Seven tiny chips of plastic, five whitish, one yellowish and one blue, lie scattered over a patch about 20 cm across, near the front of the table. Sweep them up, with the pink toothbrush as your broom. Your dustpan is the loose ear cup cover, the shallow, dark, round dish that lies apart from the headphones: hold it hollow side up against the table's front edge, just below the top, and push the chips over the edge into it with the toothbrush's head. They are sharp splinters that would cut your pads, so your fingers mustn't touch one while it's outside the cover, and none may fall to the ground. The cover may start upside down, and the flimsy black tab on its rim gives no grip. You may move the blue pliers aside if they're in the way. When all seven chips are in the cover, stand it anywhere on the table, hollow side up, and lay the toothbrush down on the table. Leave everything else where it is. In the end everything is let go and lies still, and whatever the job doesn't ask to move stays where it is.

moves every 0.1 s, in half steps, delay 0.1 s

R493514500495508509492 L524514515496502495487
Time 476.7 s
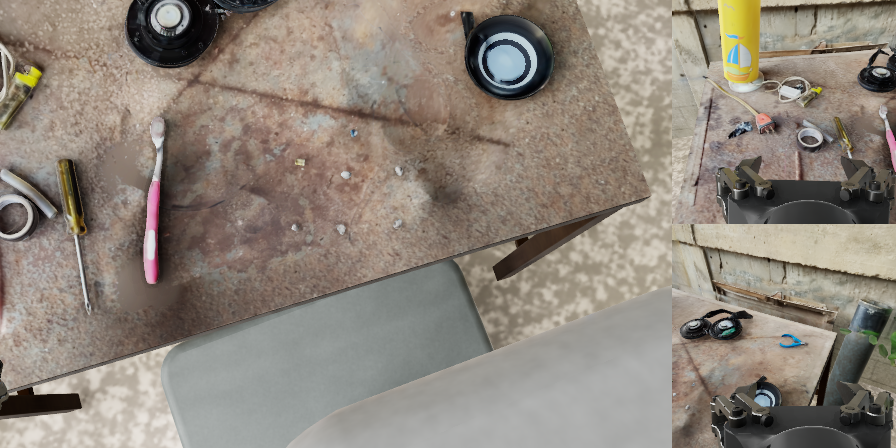C579 R588684328446560559573499568090e632646191 L403720260491558581599501511089e454676125

R487528499489514514492 L548526529494506491487
R482532496488514516494e499476490 L555526536494508491491e450506509
R480532497490516517490e502464489 L554528535492508490485e440502510
R482544491485516517492 L559530534491510488487
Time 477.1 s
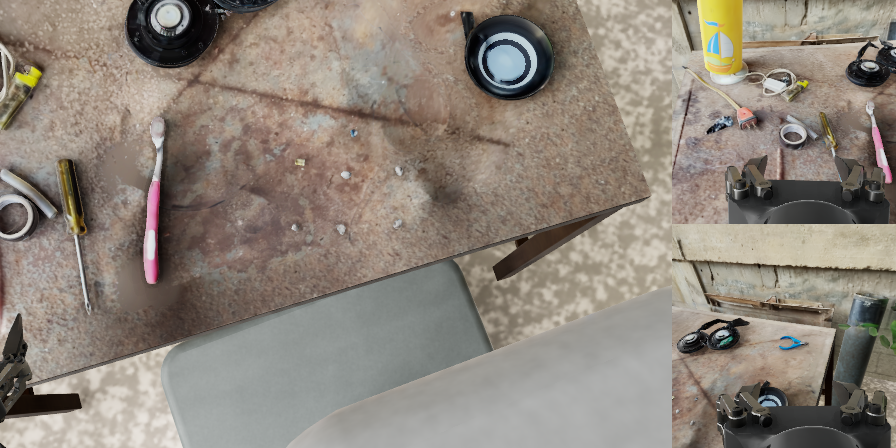C579 R585689329446558561580512559080e631646190 L412726265497563577600495507074e446677127

R480538490485514517494 L555528533493508489490
R482534496487516518490e503476499 L552530534492506490485
R479532499489518519491e506464501 L557534533490508489487e379470525
R480542490486514515494 L557534530492510490491
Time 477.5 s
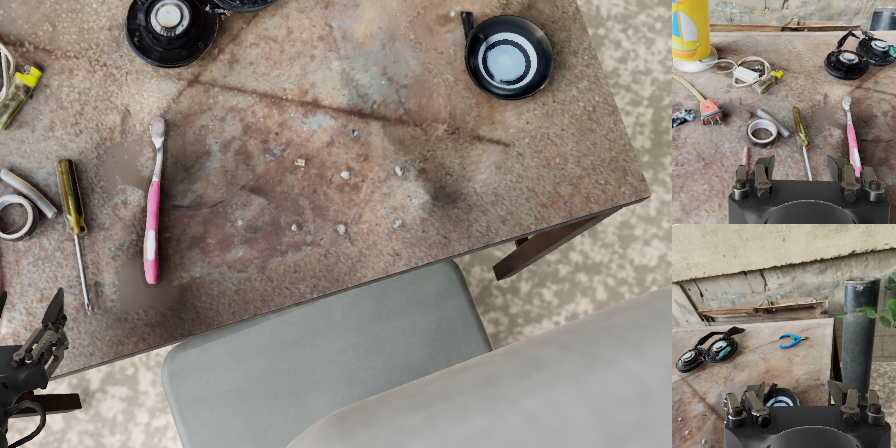C579 R582695329446556563584528547067e631642189 L423731273506567574599487503054e430676132

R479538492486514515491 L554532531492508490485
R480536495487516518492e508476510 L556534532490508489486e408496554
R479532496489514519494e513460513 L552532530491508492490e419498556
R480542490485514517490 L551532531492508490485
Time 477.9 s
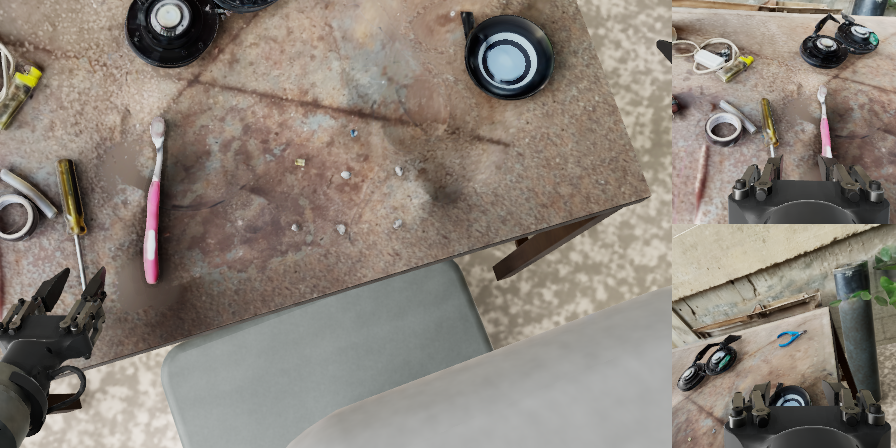C579 R579702328446555564584541535059e632639190 L434737279514571569598481499039e413675141

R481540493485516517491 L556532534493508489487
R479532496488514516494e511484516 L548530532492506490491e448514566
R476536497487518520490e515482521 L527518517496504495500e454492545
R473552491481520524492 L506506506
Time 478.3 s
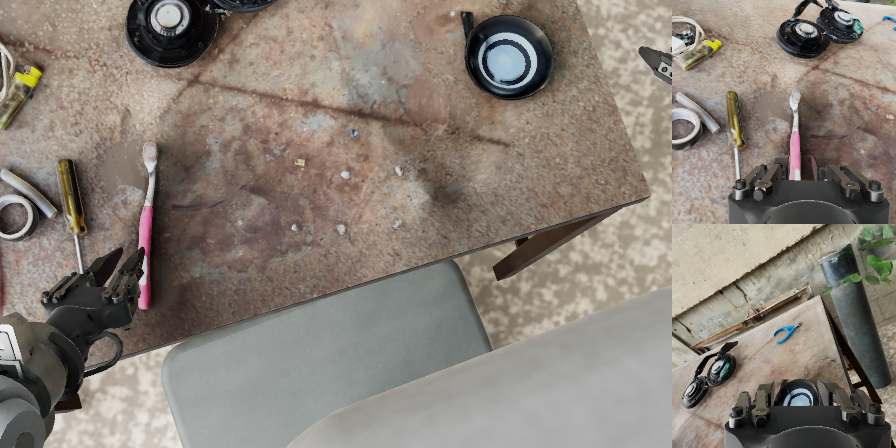C579 R575711328448554566581557517046e634638193 L443742285522572565597475496026e403676152

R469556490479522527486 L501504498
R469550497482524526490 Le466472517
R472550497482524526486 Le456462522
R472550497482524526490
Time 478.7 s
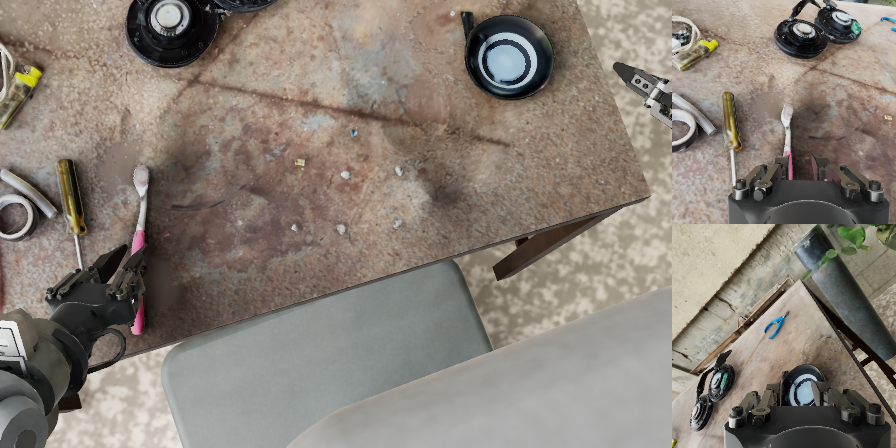C579 R571720327449554567571570497032e635641195 L443742285522572565597475496026e399673154

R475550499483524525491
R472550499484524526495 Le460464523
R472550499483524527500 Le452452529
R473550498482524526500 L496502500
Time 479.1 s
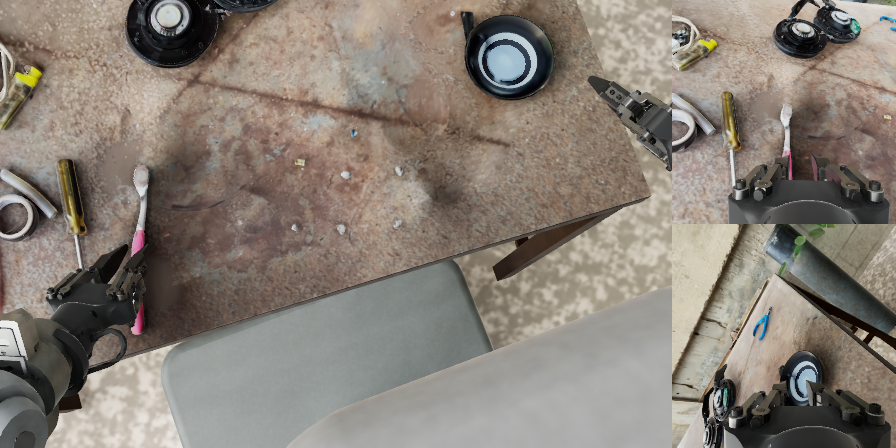C579 R566730326452554569555580477023e634649196 L443742285522572565597475495026e394669156

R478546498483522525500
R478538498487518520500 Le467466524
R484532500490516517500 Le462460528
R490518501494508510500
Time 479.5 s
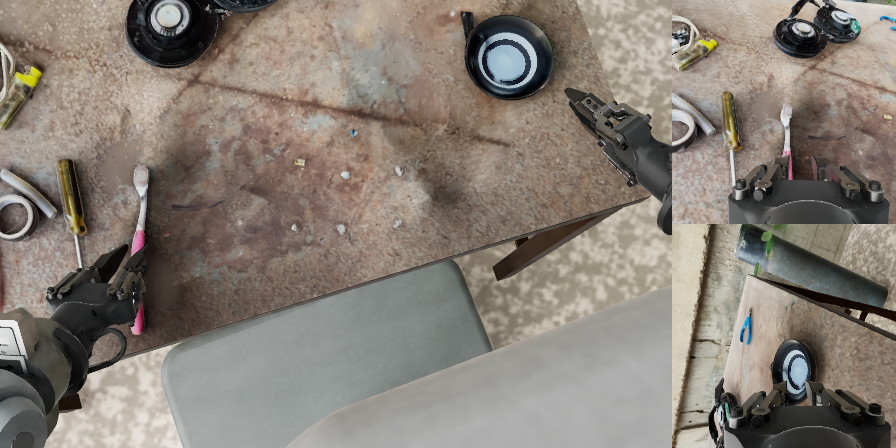C579 R562738326453554570539584462023e632656197 L443743285522572565597475495026e391666159

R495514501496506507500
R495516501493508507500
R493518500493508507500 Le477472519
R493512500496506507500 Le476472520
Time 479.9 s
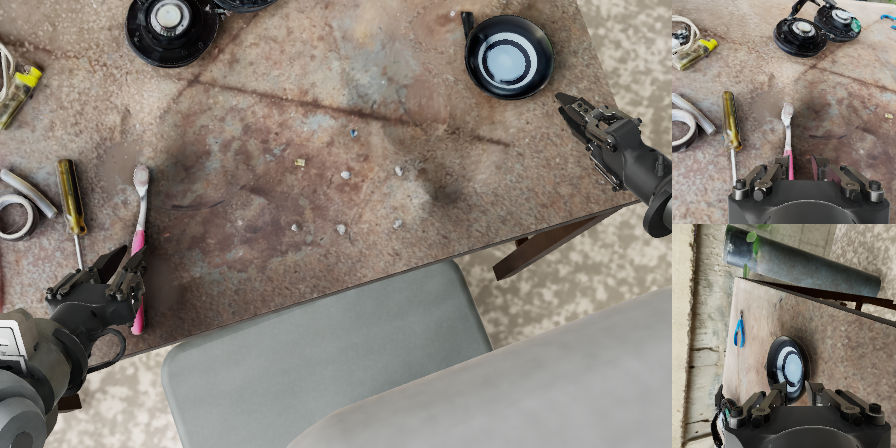C579 R561740326454554570533584457023e631659197 L443743285522572565596474496026e388663161

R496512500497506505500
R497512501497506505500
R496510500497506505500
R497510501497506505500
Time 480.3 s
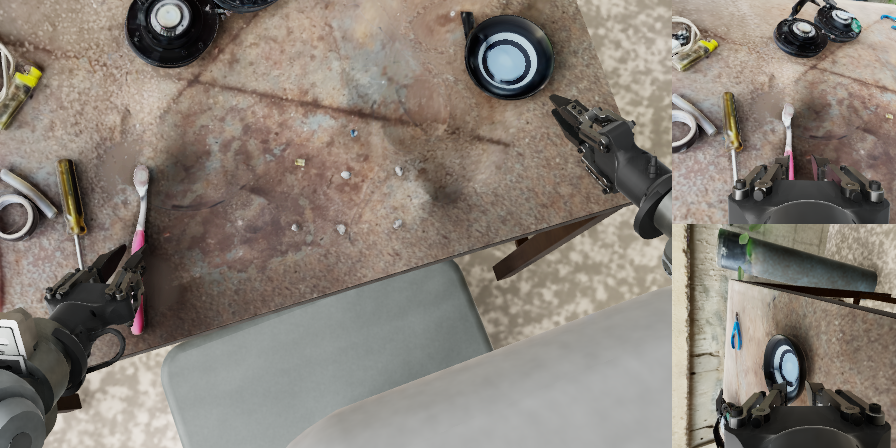C579 R560743326455554571527584453023e630662197 L443743285522573565597474496026e386660163

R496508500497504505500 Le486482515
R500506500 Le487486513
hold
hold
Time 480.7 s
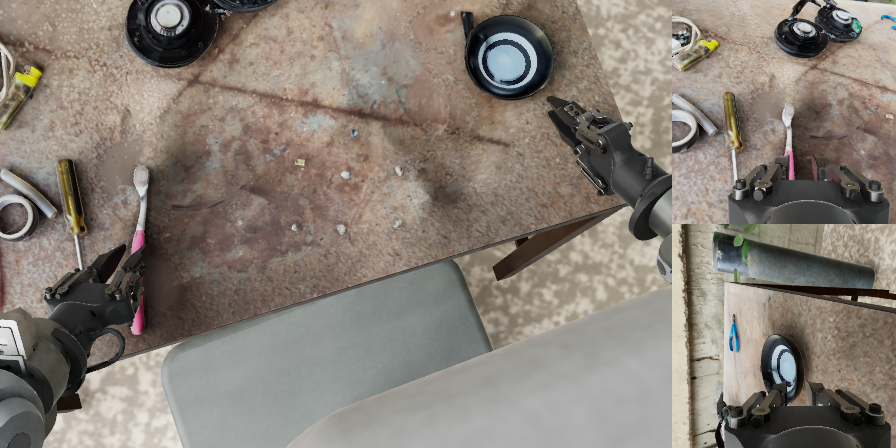C579 R559743326455554571525584452023e629663196 L443743285522572565597474496026e385659164

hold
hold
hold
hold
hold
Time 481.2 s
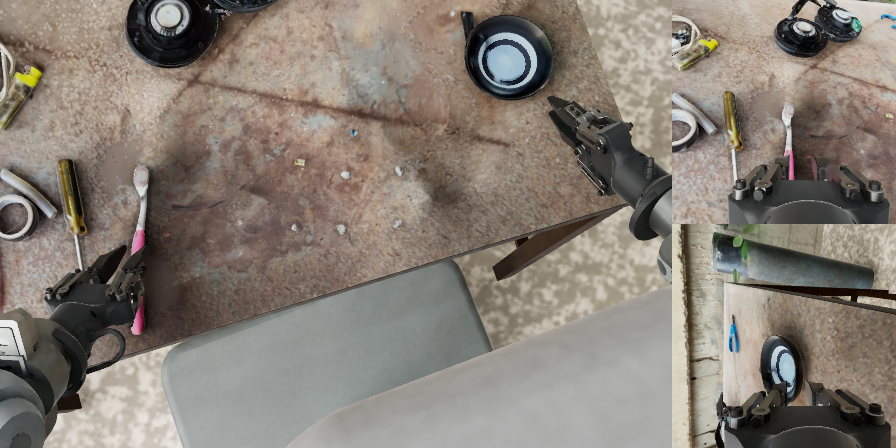C579 R559744326455554571525584452023e629663197 L443743285522573565597475496026e385658164

hold
R495506509 L495506481
R488514516 L491512462
R486518522 L491520450
R486518522 L491518450497500501500
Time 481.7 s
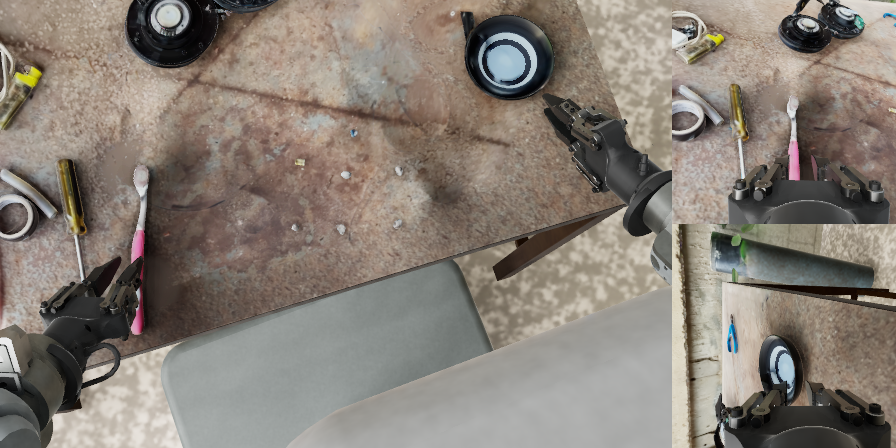C579 R558746328455554571525584452023e629666199 L441745279522572566597475496026e383652163

R486516522 L495522469
R486516522 L504524486
R489514519 L507528507
R491512515 L508530517
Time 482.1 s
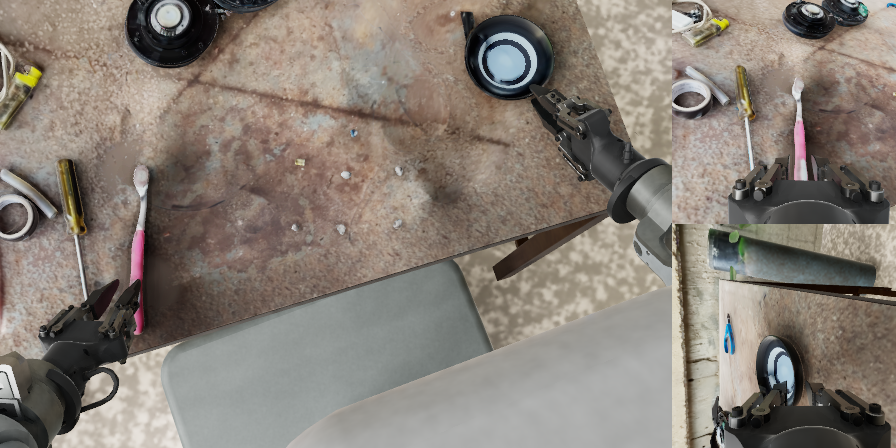C579 R555749332455554571525584452023e628671203 L441749276521573565597475497026e383651163

R493508512 L505520519
R496506510 L503512511
R499502506498500499478 L502504504500500500473
R501502503498500499478 L503502499500500500473
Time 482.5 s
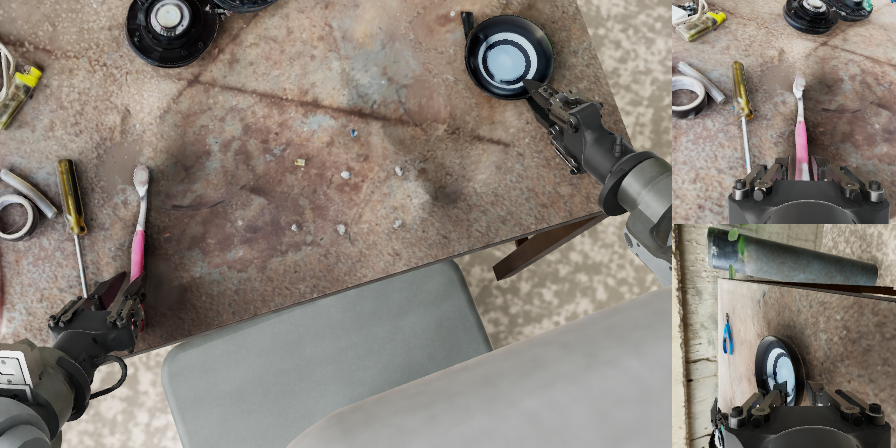C579 R554751333455555571525584451014e628673205 L441752279521573565597475497017e385657162

R501498503500500500487 L501502498500500500483
R501498503502500501495 L503500499500500500487
R501498503503500499495 L503500499500500500487
R502498501501500498495 L503500499500500500487
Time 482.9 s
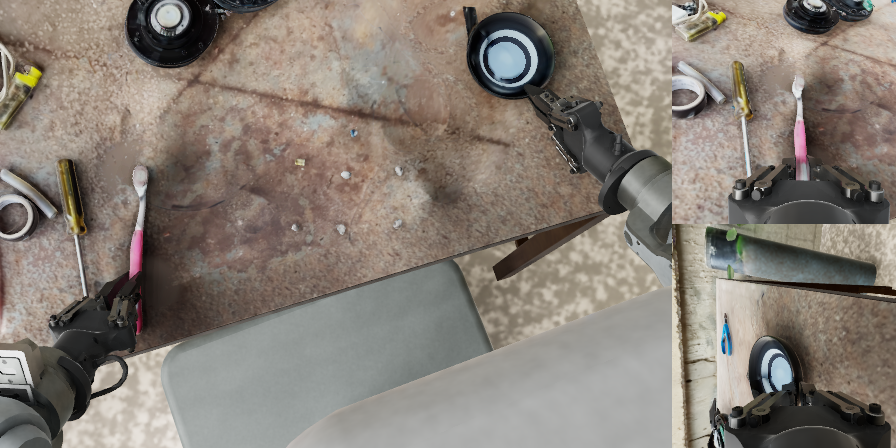C579 R554751334455554571525584452007e628673205 L441752279521573565597475497013e385657162

R500478500 L503488499
R498458499 L503476499
R499446502 L500468500
R500446500 L500466500
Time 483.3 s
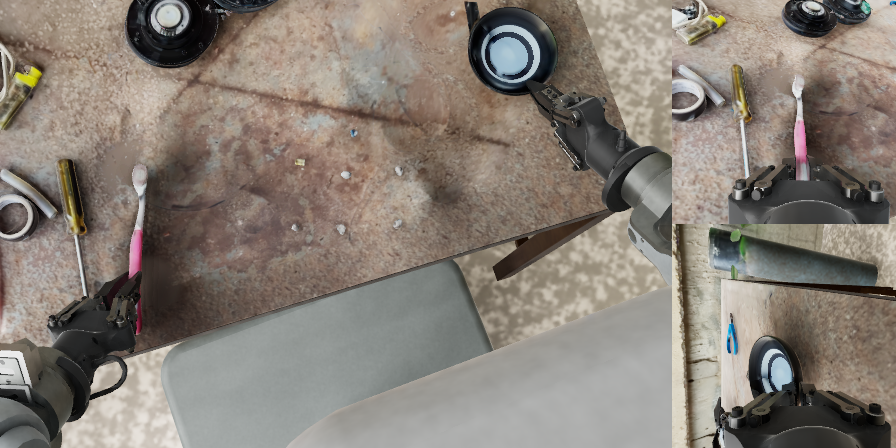C579 R554745334455555571525584451007e629671204 L442749278521573565597475497013e384655162

R502466501 L501478503
R502488501 L501490503
hold
hold
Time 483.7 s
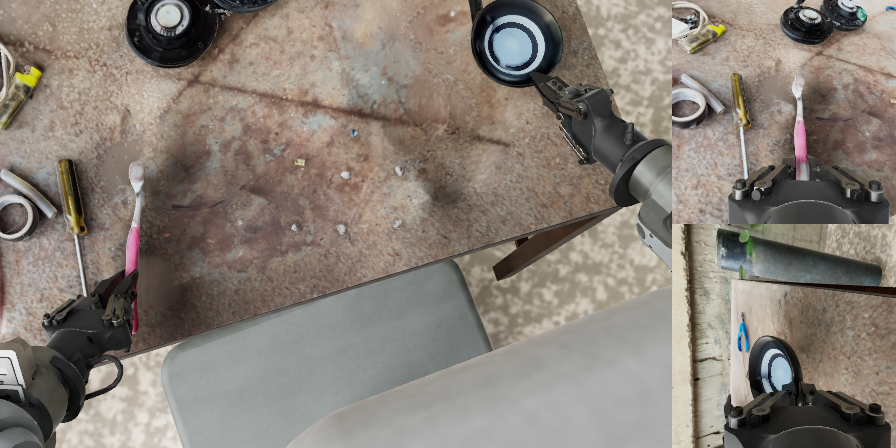C579 R554741334455554571525584452007e630669203 L442746278521573565597475497013e383653163

R496502488500496500495 L510498504504514505490
R489502477501494498495 L520496505505526510490
R486502473501492498495 L519498507506530513490
R483500471500492500495 L521496508506532513490
R484502472500492500495 L519496507506532513490
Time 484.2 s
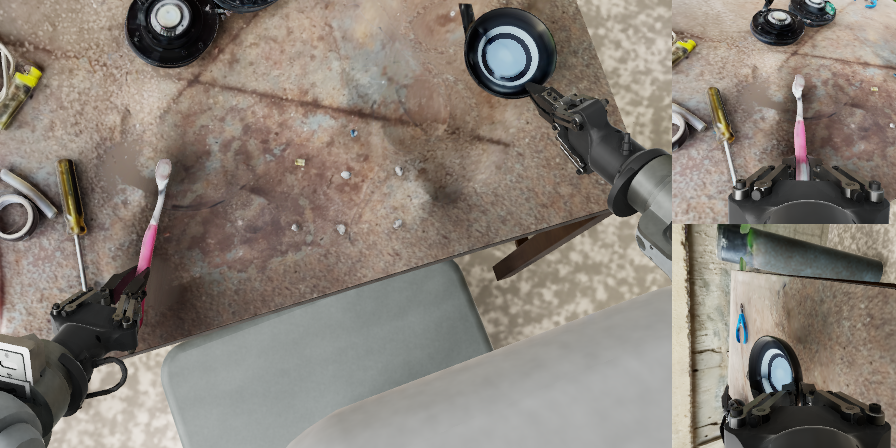C579 R552741329452554569528584453007e630667202 L446745279529572563596484475013e383654164

R483502471501492498495 L520496510508532514490
R483504471501492498495 L520498510508532514490
R481502470500492500495 L523498509506532513490
R484502469500492500495 L521500508506532513490
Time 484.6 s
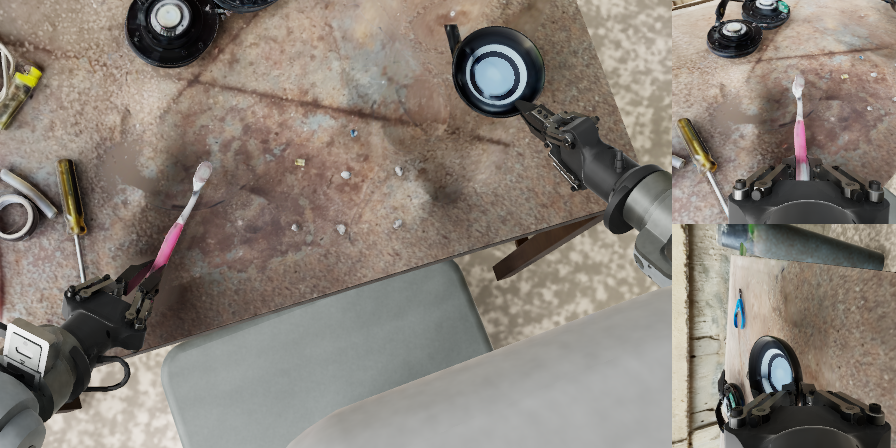C579 R548741324448554566531584456007e631664200 L451744281537572558586496450013e383658167

R483502471500492500495 L520500510508530514490
R483504471499492497495 L518502509506530513490
R483502471501492498495 L519502507507530511490
R483502471500492500495 L518504509506530513490
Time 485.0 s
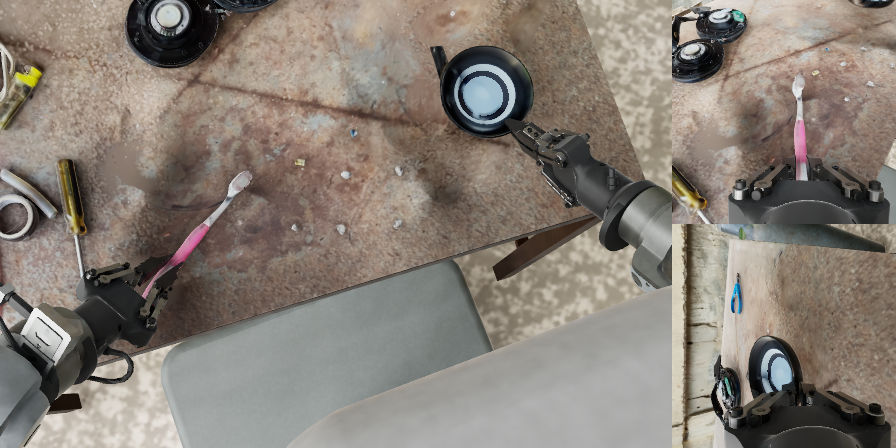C579 R545741319446554564534584458007e631662199 L455745282542573554575506434013e383661170

R484504469500492500495 L521504508506530513490
R483502471501492498495 L520504510506530513490
R483502471500492500495 L520504510506532513490
R483500471500492500495 L517502510507528511490
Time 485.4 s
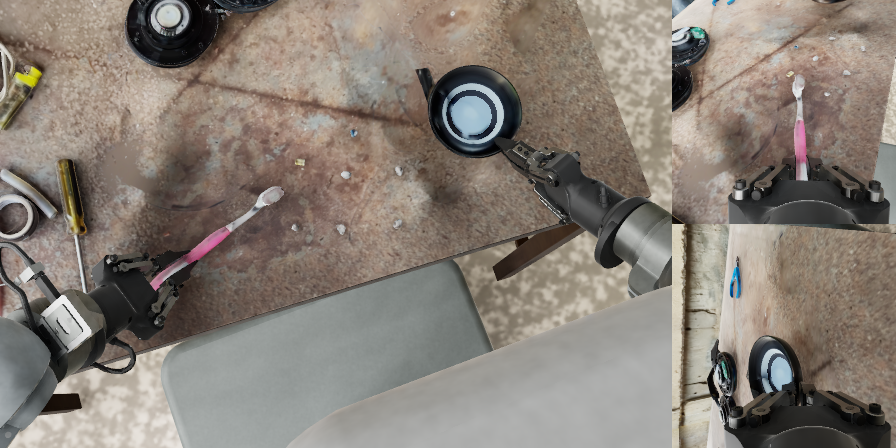C579 R542742314443554561537584460007e632659198 L460746283546576546556515419013e383665175

R483502471501492498495 L514502508506522509490
R475502457501488498495 L507502504502510504490
R466504444500484500495 L502500504
R463506438498482499495
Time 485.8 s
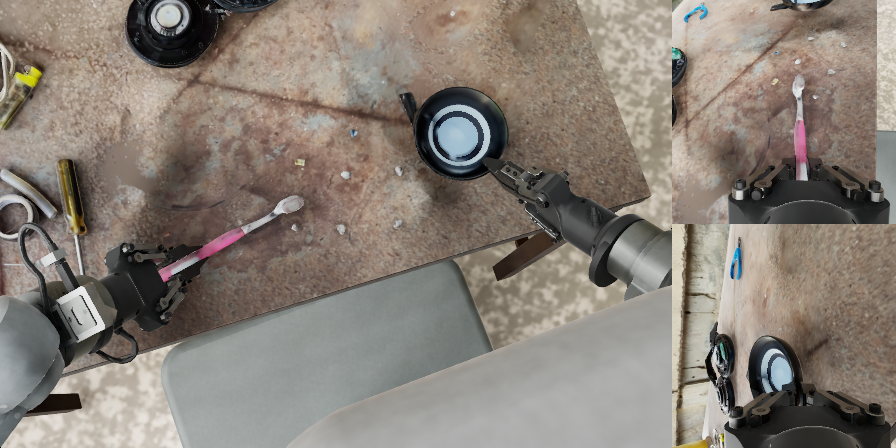C579 R538742306438555557541584464007e632657197 L461746284548576544548519414013e383667178

R465504439499484497495
R463502438501484498495 Le494492506
R464504436501482498495 Le493492507
R464506436501482498495
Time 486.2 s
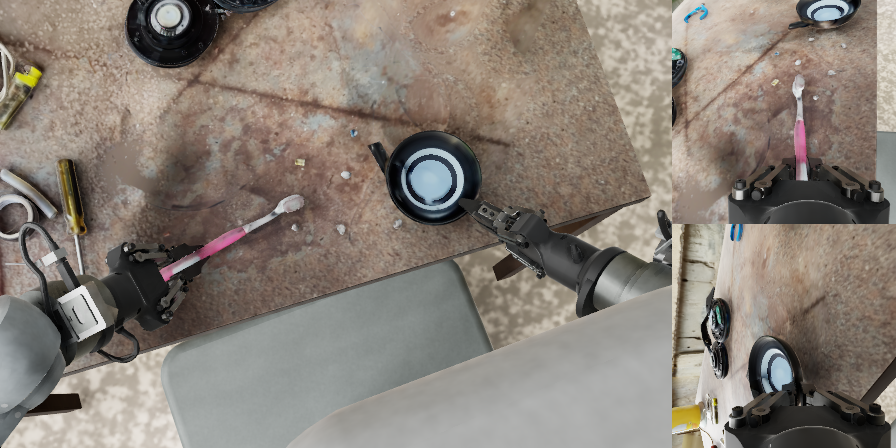C579 R531744293433556549547583471007e633653197 L461746284548576544548519414013e383667179

R463504438501482498495
R461502437498482499495
R461502437498482499495
R464502436501482498495
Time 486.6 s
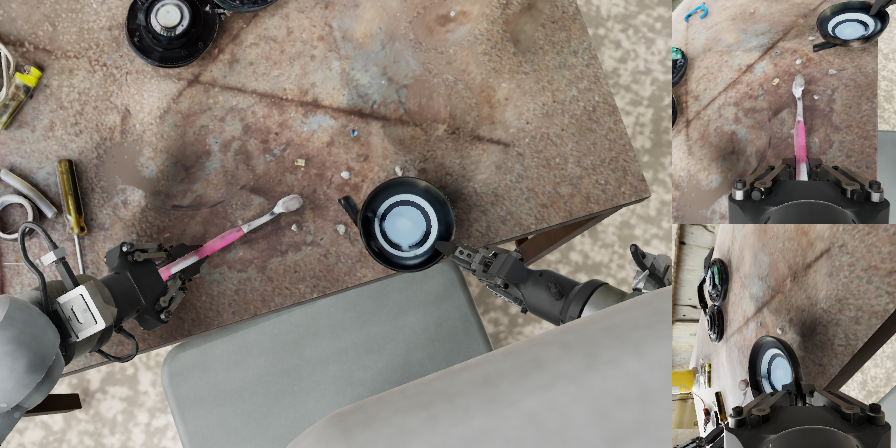C579 R524744283429557542551582476007e634650198 L461746284548576544548519414013e382666179

R464502436501484498495
R463502438500484500495
R461502437500482500495
R463502438501482498495e494504491
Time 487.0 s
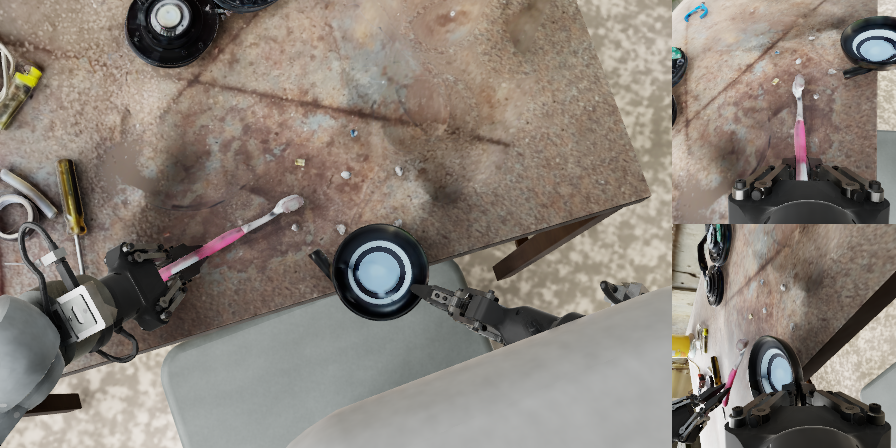C579 R518745271425557533555582483007e635650198 L461746284548576544548519414013e382666179

R463502438501482498495e489508484
R471500456500488500495 L500512500
R477498469500492500495 L500526500
R481500474500494500495 L503524495
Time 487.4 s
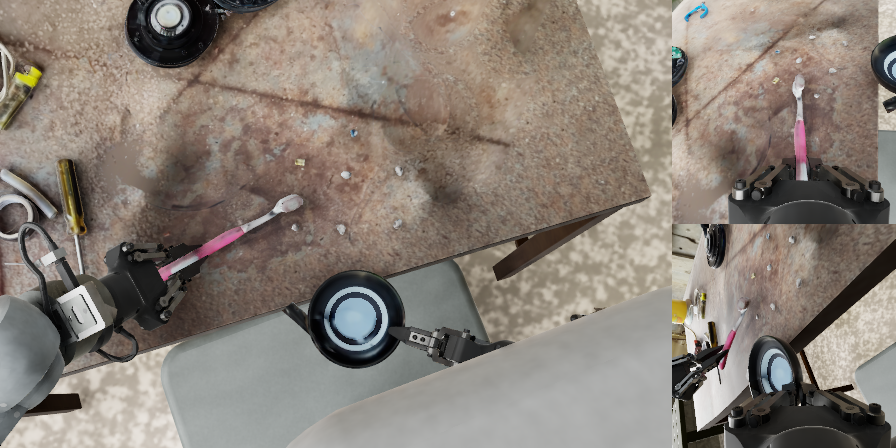C579 R512746261423558526558581489007e634651196 L461748285548576544548520415013e383667179

R481502474500494500495e484510476 L507516488
R484508476500494500495e478514468 L511506481
R485512482502496501495 L517502473
R489520487 L516502470499506502490
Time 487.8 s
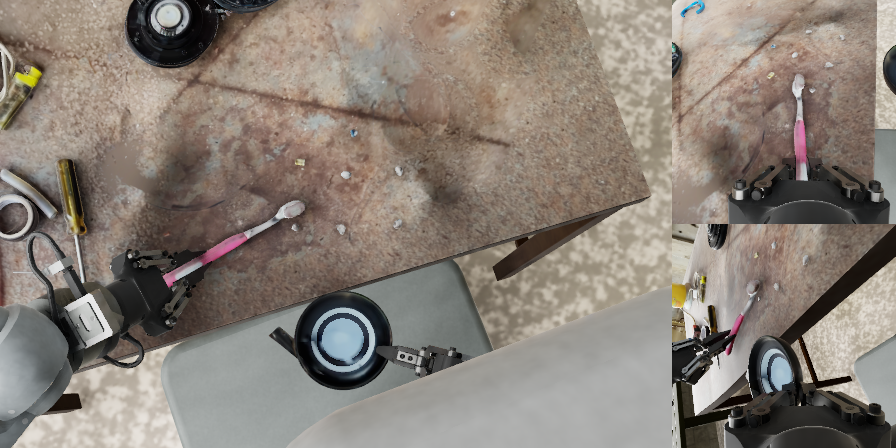C579 R509747256422558523558581492007e631653193 L463750282547576544548520415013e383667178

R493526489500496500495 L517500473499510502490
R496528495e470526468 L514500478499516502490
R497528498e462526458 L511500481499520502490
R500528507 L507500488500520500490
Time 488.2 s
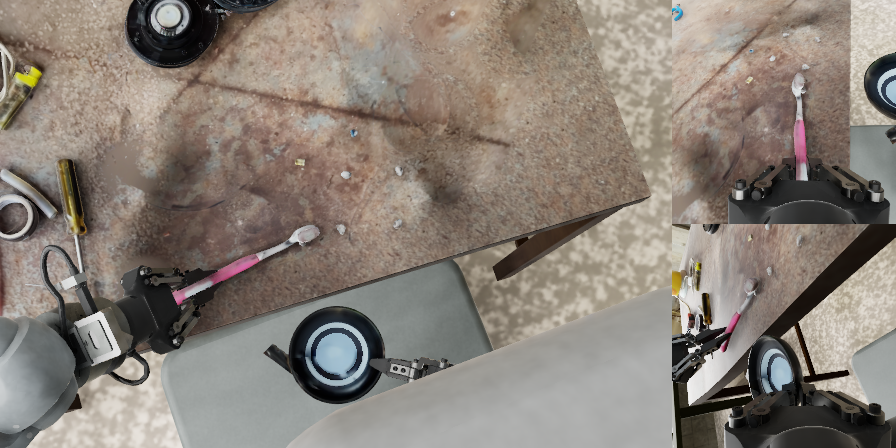C579 R508753254422559521559581493007e628656191 L466750277551577539539520410013e382665178

R501524505 L505500489500516500490
R499520502 L501500491499512502490
R497510501e479512478 L501500494499508502490
R498508499e476510474 L502500497502506501490
